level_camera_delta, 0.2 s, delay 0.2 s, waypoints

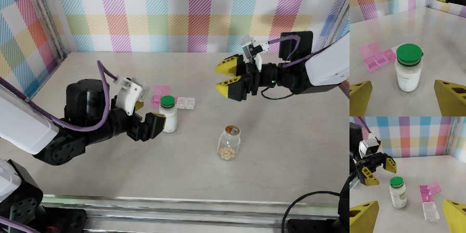R 113 317 477, -99 12 12, 12 1 99, 76. L -69 379 419, 62 35 70, 75 0 -66, 76. Camera 479, -1 69 72, 100 1 0

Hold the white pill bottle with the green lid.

R500500499500501499501 L502502500500501500501
